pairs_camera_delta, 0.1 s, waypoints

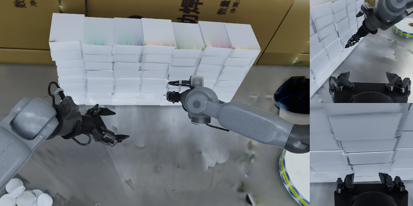R 86 -31 1182, -18 -10 98, 98 1 19, 63. L -102 66 907, 61 7 79, 51 74 -45, 89. Camera 1010, 15 -59 -79

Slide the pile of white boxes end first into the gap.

R: position x=+3 y=-14 z=+8 rotation rx=+1.0 ry=+0.2 rz=+0.5 grip=-1 | L: position x=-1 y=+0 z=+0 rotation rx=+0.0 ry=+0.0 rz=+0.0
